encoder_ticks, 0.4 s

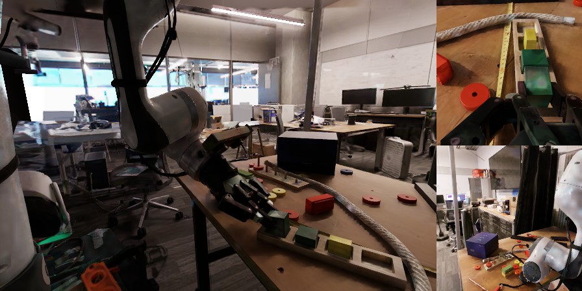R joints 7 11 10 -152 -81 115 -19, 396 -82 33, 24 -85 -47, -96 -27 -1, 27. Camera 78 -308 255, 63 75 -20, 77 -64 -3
2125,2174,2162,315,1129,3360,1836,27

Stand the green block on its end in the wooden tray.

2124,2174,2160,313,1127,3371,1836,43
